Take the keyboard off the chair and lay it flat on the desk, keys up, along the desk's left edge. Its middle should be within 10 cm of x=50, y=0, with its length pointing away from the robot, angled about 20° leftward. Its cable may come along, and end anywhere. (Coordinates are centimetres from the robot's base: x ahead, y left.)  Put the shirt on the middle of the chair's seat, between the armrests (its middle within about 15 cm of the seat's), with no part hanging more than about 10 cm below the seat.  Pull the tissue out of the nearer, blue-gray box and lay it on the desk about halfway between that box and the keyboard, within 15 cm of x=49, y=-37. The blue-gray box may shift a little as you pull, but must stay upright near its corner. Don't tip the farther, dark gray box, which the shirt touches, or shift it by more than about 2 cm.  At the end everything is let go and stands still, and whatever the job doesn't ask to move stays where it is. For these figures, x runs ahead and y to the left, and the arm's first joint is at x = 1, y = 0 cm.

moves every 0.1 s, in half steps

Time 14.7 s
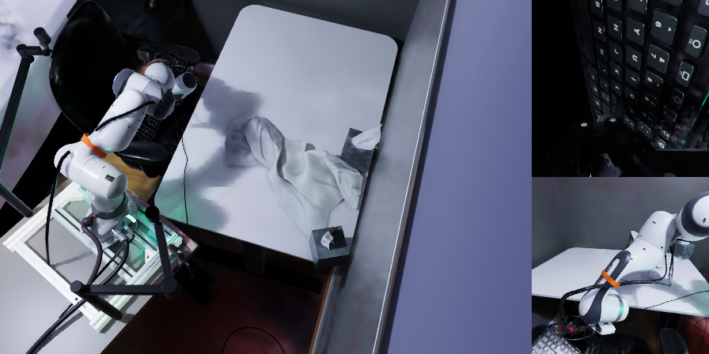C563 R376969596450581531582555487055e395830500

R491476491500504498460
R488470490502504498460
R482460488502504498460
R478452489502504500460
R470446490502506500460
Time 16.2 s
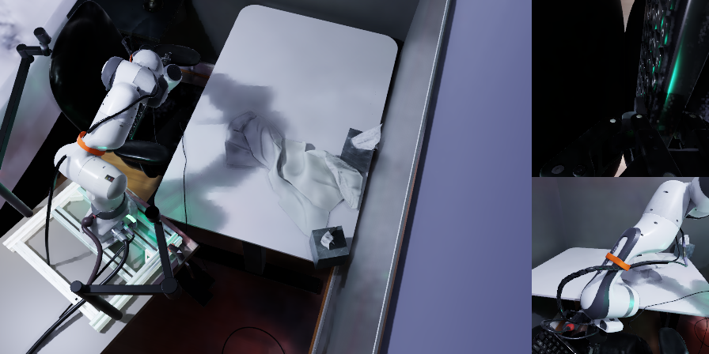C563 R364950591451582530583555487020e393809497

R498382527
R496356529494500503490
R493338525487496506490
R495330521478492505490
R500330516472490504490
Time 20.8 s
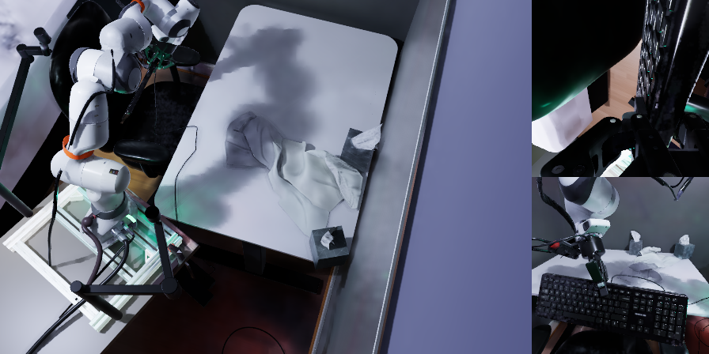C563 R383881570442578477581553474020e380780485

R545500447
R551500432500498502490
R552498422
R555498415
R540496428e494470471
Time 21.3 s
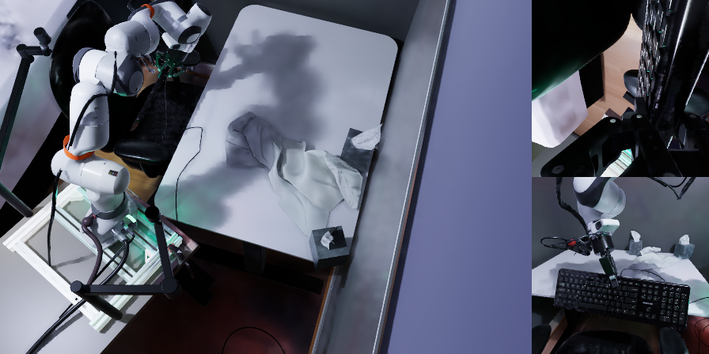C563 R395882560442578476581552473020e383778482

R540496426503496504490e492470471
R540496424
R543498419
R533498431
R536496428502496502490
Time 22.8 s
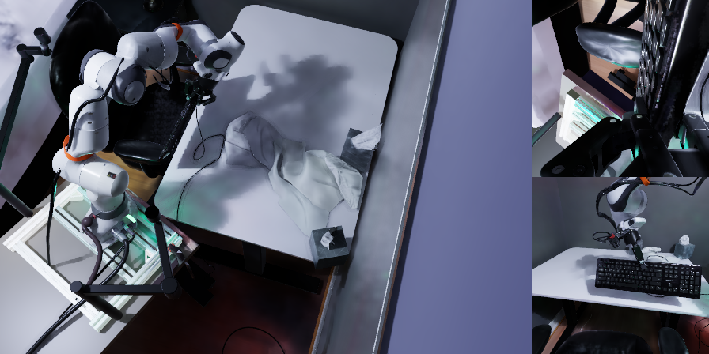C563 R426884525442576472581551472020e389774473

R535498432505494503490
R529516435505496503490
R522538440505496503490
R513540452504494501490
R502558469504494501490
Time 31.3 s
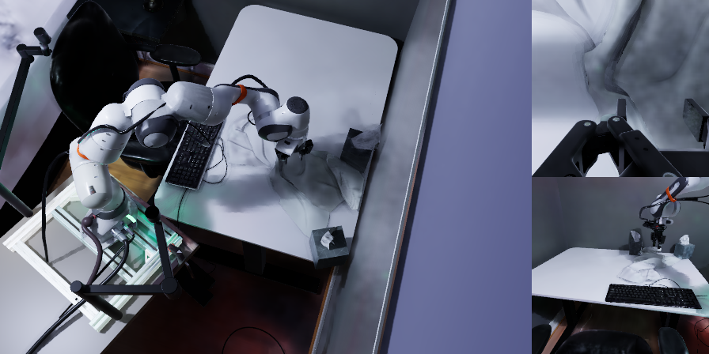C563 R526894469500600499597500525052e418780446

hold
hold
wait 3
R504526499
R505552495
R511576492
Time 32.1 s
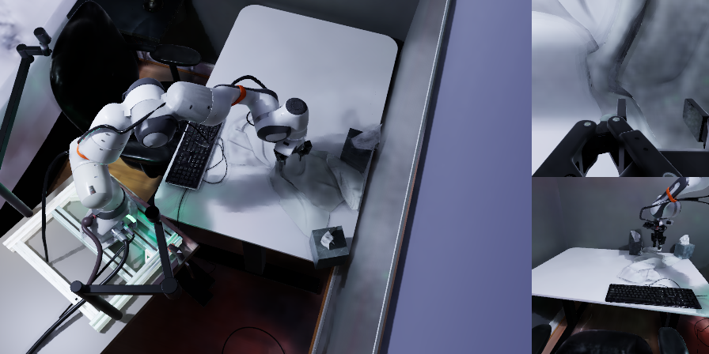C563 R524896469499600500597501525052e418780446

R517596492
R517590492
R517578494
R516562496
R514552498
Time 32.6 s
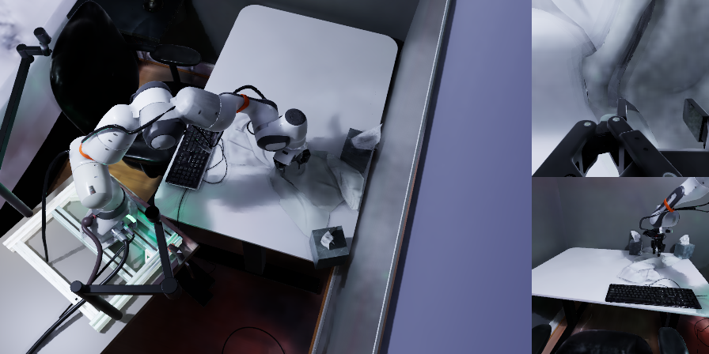C563 R524910468499600499597501524052e422786447

R512548498
R512548498
R512538498502498500460
R512528500502498500460
R514518500502498500460
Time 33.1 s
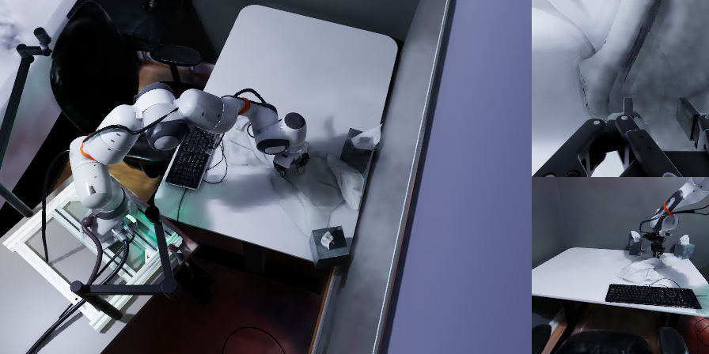C563 R524914468500600499597501524036e424788448

R512518500502498500460
R510522501502496500468
R508522501502496500477
R506522501500498500486
R506520501500498500490
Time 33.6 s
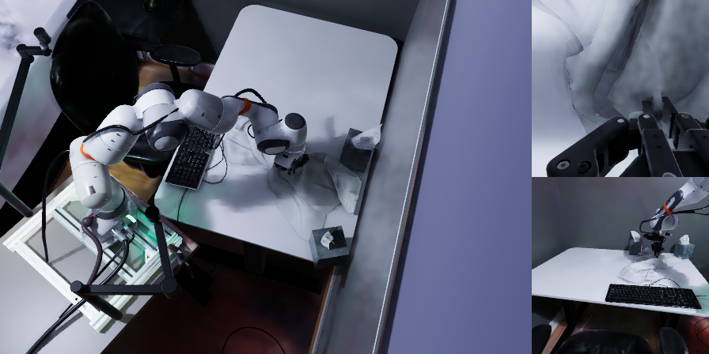C563 R525914468500600500597500524010e424788448

R506520501500498500490
R506520501500498500490
R506520501
R506520501
R506520501
R506520501
R502504502
R497488505
R489466508
R481444509
R465410513
R452382517
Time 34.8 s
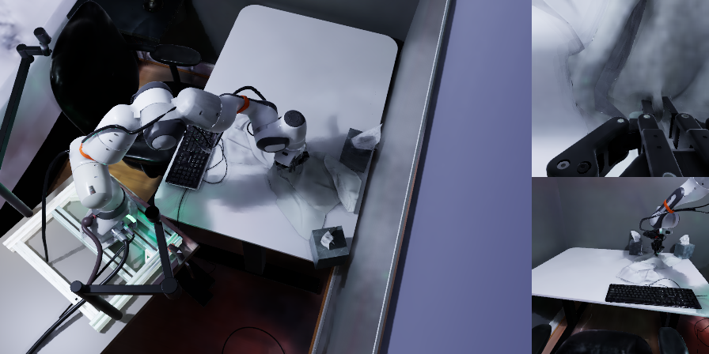C563 R524909469501600500597499525010e421785447

R438362519
R432352518
R423348515
R417348512
R408348509494502501490
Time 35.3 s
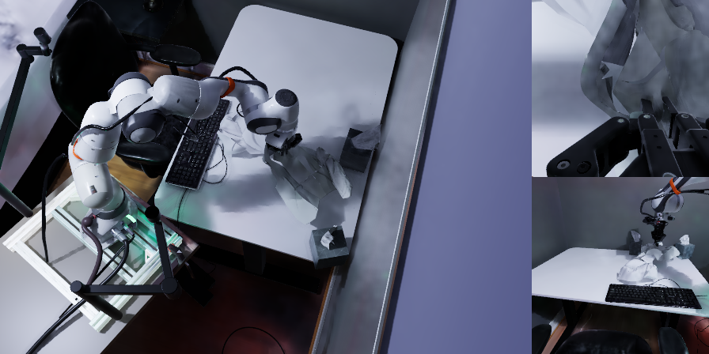C563 R515885475500600503597499526010e408771445

R404346510494502501490
R400344510494504501490
R398344510494504499490
R400346510492504499490
R401348512492504497490
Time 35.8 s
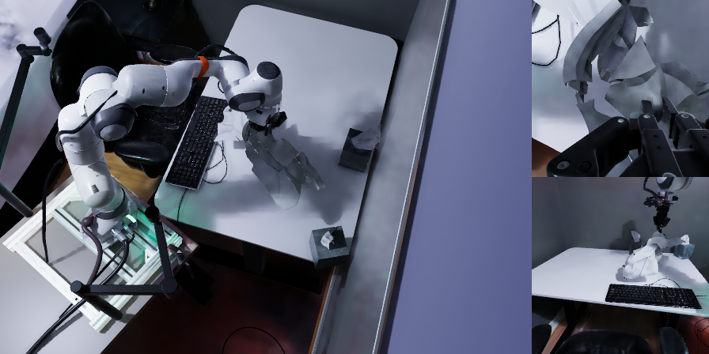C563 R500858480499600503596501526010e391760440

R397354517493502497490
R394360523494502499490
R398388525494500499490
R407414525494498499490
R415434526494498499490
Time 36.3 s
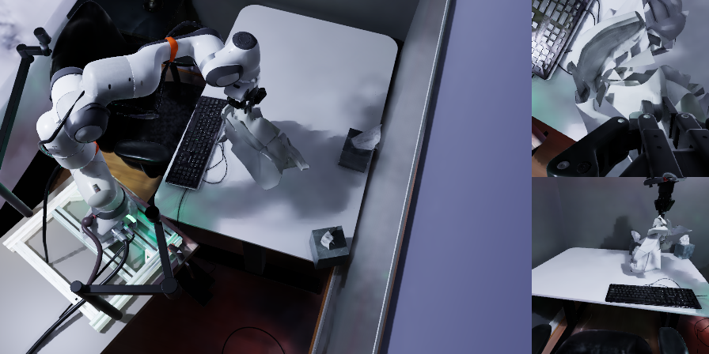C563 R483836488497600504596501529010e376755435

R435456515494500499490
R434466521494498499490
R431472526494496501490
R422472535496496501490
R434474530
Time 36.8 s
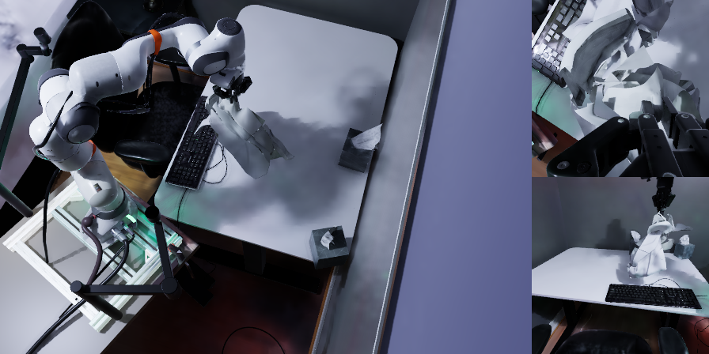C563 R471832496496600503594503534010e370754433

R430472532498498500490
R426472535498496502490
R419472542501496504490
R430476534
R428476536500498502490
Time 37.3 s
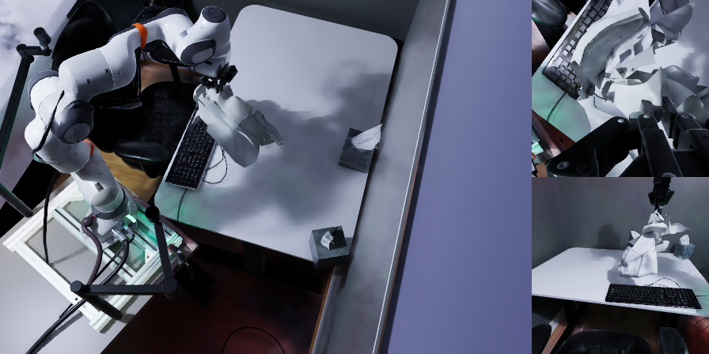C563 R459830505493600503592505539010e366753432

R426476537500496502490
R419474544501496504490
R432476536
R430474536500498502490
R428474536500496502490
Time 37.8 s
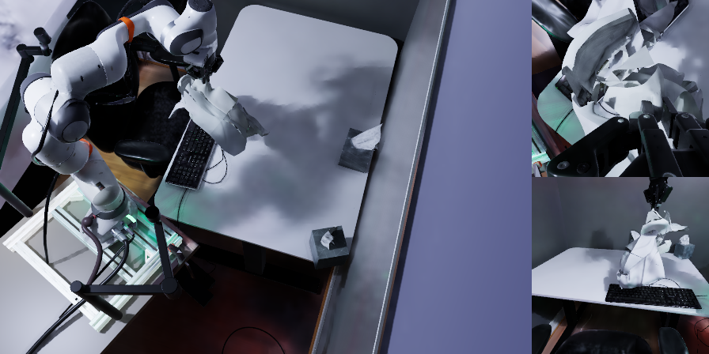C563 R446828514491600503589507545010e363753432

R421474542501496504490
R434476534
R432474536500498502490
R431474538500498502490
R424472545503496504490
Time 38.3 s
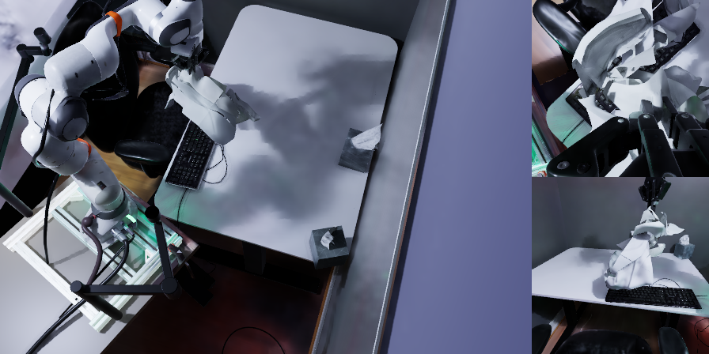C563 R434826523488599504586509550010e361753431

R436474535
R435472538500498502490
R437472537500498502490
R437470539501498504490
R443470536500498502490
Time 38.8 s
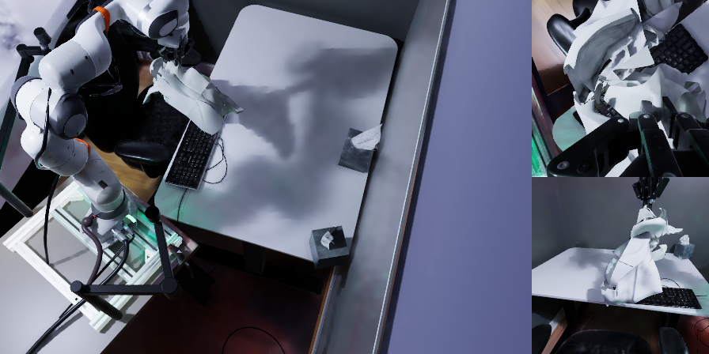C563 R421825531485599505583510555010e359753432

R459470526
R469472521498502502490
R474474518
R476474518498502502490
R480476517
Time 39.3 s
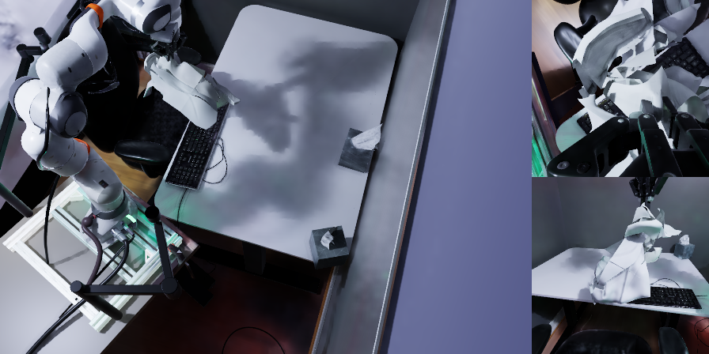C563 R415823535484599505581510558010e359753432

R482478517
R484478516
R484480516498504502490
R484480516
R488480514
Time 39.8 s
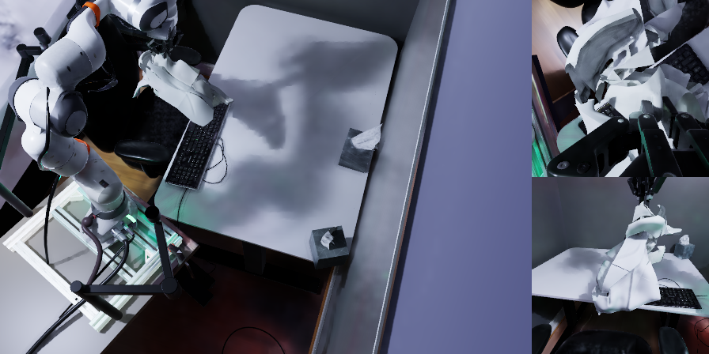C563 R412822537484599505580510559010e358753432

R493480511
R497482508
R499482506
R499482506
R499482506
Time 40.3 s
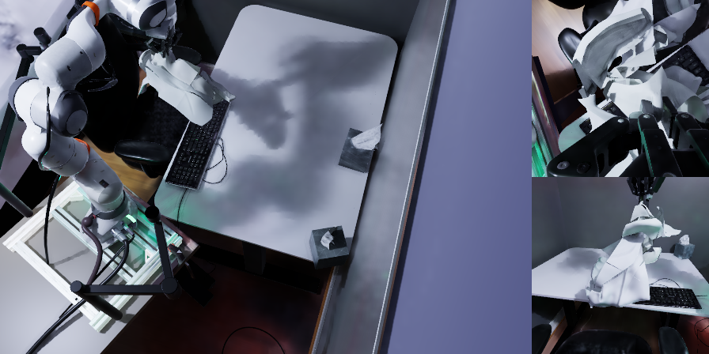C563 R411822537483598505581511558010e359753432

R501484506
R501490504
R502496502
hold
hold
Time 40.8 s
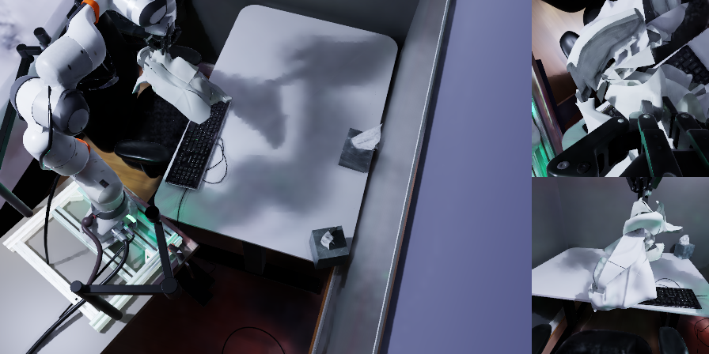C563 R411820538483598504582512557010e359753433

R502502498
hold
hold
hold
R501500496
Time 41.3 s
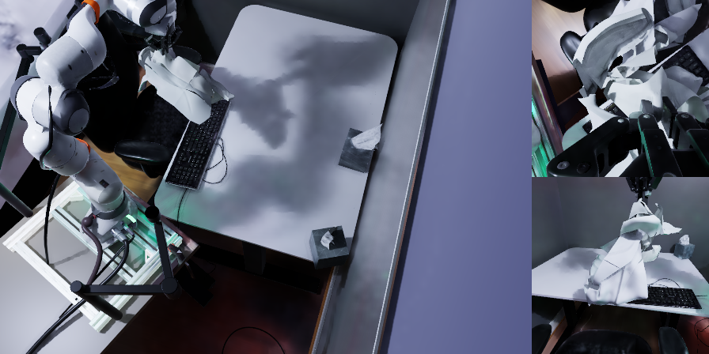C563 R411820539483598504582512557010e360753433

R501500496
R501500496
R501500496
R501500496
R501500496
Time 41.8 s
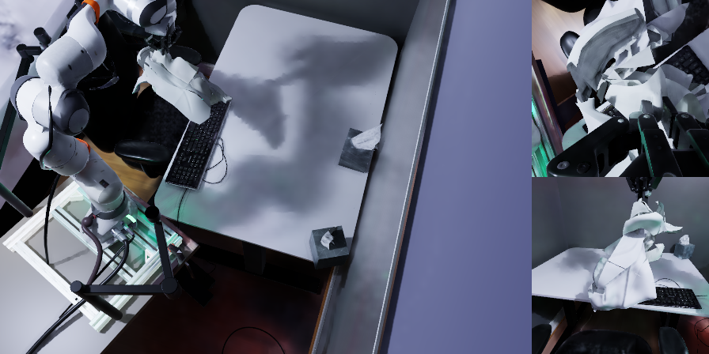C563 R411820538483598504582512557010e360753433

hold
hold
hold
hold
hold
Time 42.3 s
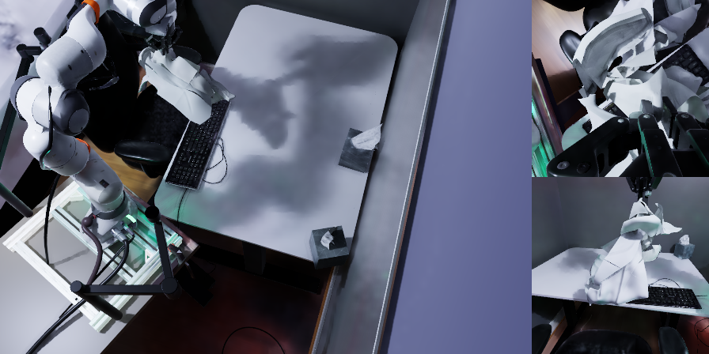C563 R411820538483598504582512557010e360753433

hold
hold
hold
hold
hold
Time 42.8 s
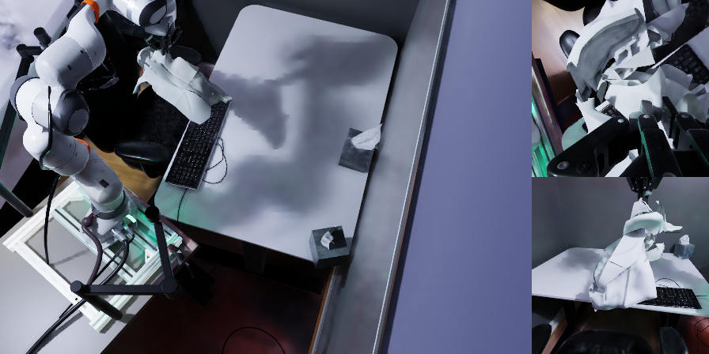C563 R411820538483598504582512557010e359753433

hold
hold
hold
hold
hold
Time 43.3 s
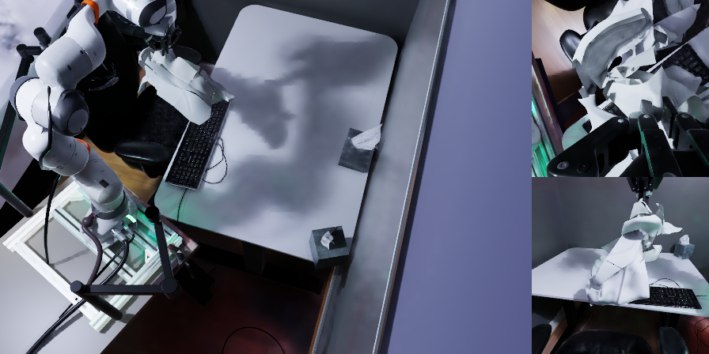C563 R411820538483598504582512557010e359753433

hold
hold
hold
hold
hold
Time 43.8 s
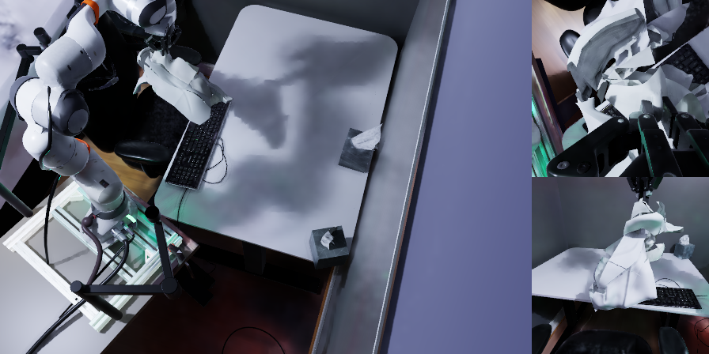C563 R411820538483598504582512556010e359753433

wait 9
R476502518502498502490
R450504535
R438506545503498506490
R423508555503502508490
R418510562503504510490
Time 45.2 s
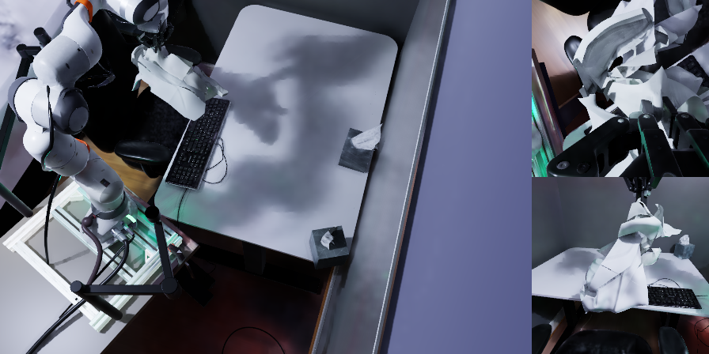C563 R403820542483598504580512559010e359753433

R415512567503506510490
R435510556503506510490
R433510556501506510490
R430508560501508510490
R421508568502508512490
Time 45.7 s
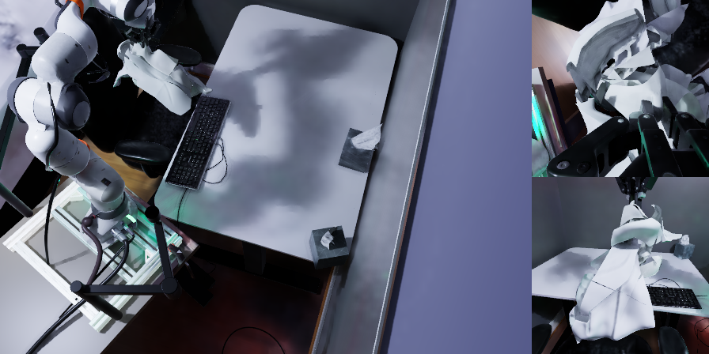C563 R390823550480598505579513559010e359753435

R434504560501506510490
R432506562504506512490
R431510566504506512490
R421514572504506514490
R436512562502506512490
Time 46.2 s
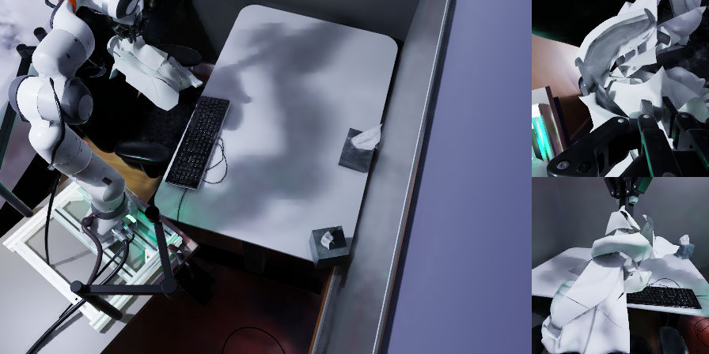C563 R378826558478597506579514560010e359753438

R436522562502506512490
R436530562502506512490
R429540567502506512490
R439532555500506512490
R445544550500508512490
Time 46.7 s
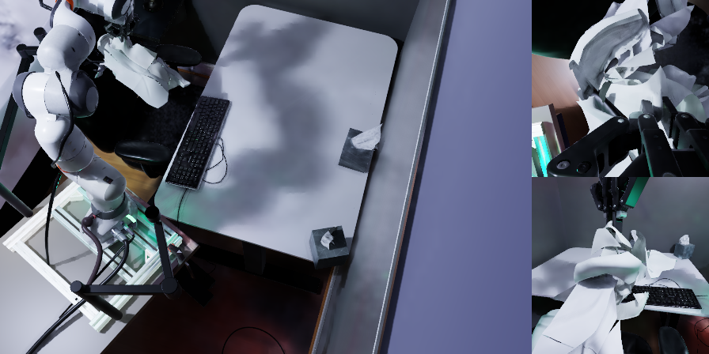C563 R367832566475597507578516560010e361754444

R452556547500508512490
R450568547501508510490
R459558536499506510490
R466568529499506508490
R475574522499506508490
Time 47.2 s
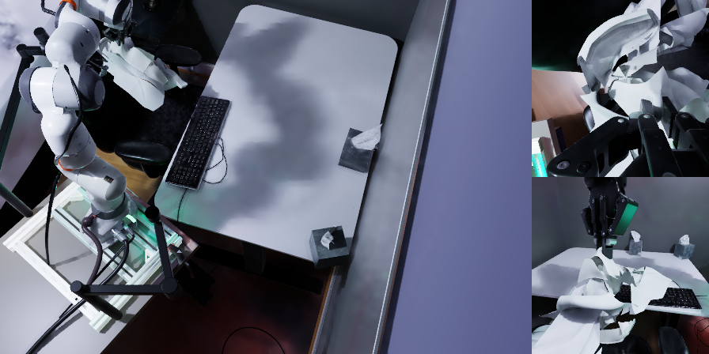C563 R362844571473596507578518560010e364756449

R478586519501508506490
R482570517501506506490
R484574512501506506490
R488578512501506504490
R491588509501504504490
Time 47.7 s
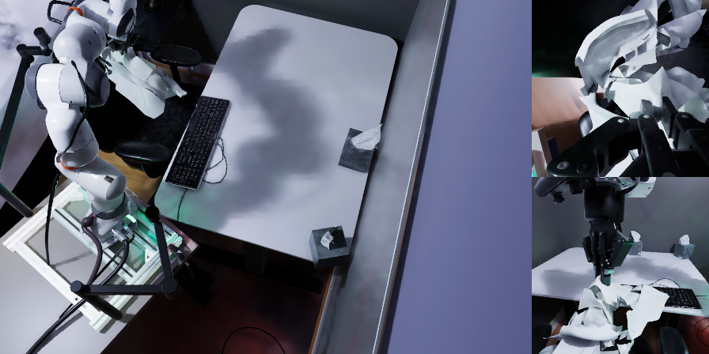C563 R360858572472596508579519559010e366757454

R491572507
R493576507
R497580508
R497590508
R497572508
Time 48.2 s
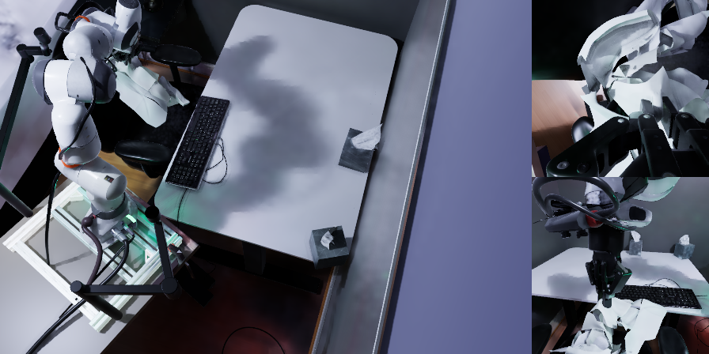C563 R360873572471595508579519558010e370760459

R503576508
R509578507
R515588504500500500490
R513574504
R518576501500502498490
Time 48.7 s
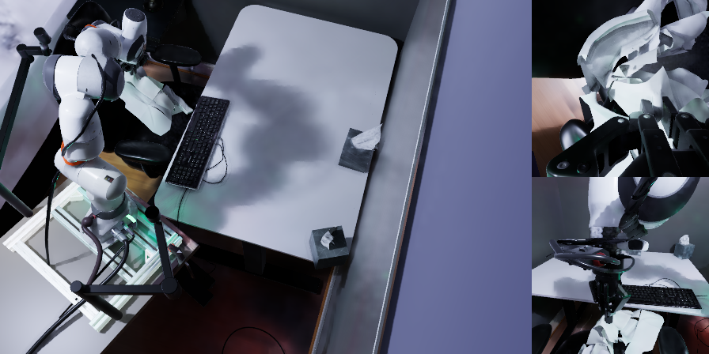C563 R362888571471596507579519558010e374763465

R525578503
R530586500499502496490
R522570501
R520574501
R519578503500500498490
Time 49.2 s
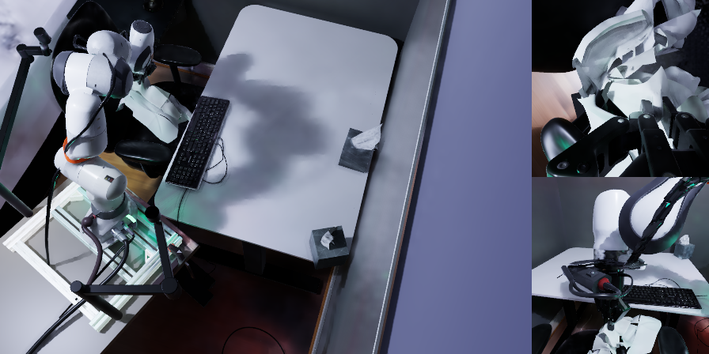C563 R368901570474596507580518557010e378768471

R523588503499500496490
R517574504
R509580505
R505584507499500496490
R503594510
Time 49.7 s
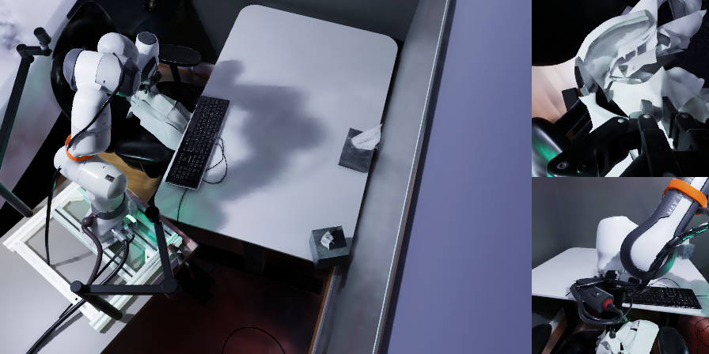C563 R371915568476597507580516558010e381774477

R501576510
R496580515497502496490
R497586519497504496490
R493596521497504494490
R491586521497506496490
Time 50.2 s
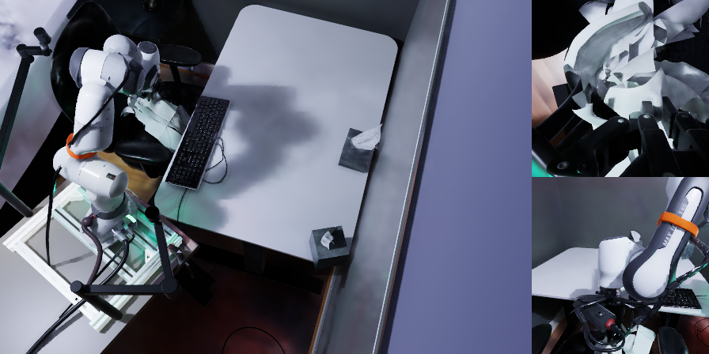C563 R371928568479598506579513560010e382780484

R491600520497506496490
R488612518497508496490
R484628516497508496490
R476618516496508499490
R468632515496506501490
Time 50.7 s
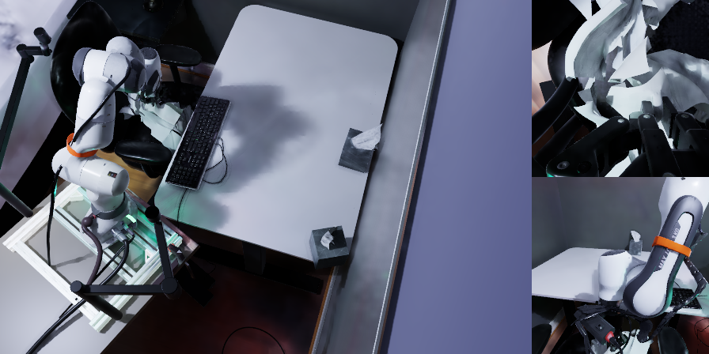C563 R374938568484599505580510560010e381787490

R464644517496506501490
R462654519498508498490
R466626517496508501490
R473614520498508498490
R475606520498506498490
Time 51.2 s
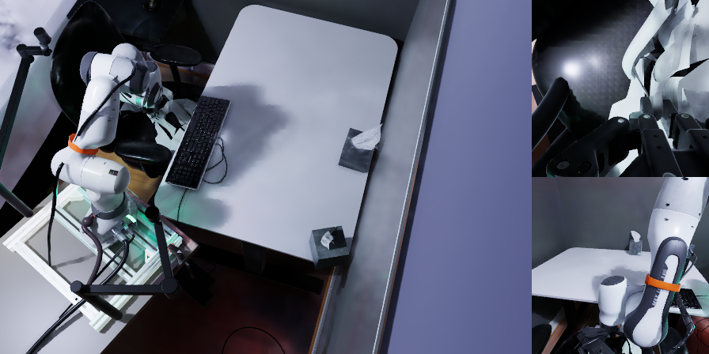C563 R372958568486599504580509559010e379801499

R477590519
R474568518498504498535
R474546516498504500535
R476528514498504500535
R478518513498506502526
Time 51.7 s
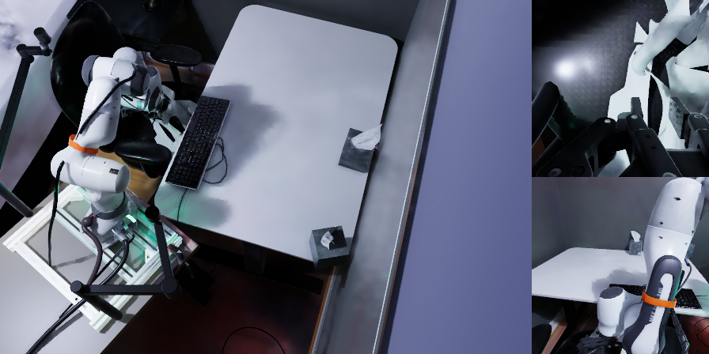C563 R371966569487599504580508559031e378808502

R480516513498506502518
R483516510498506502509
R485516506
R488512504
R490508499
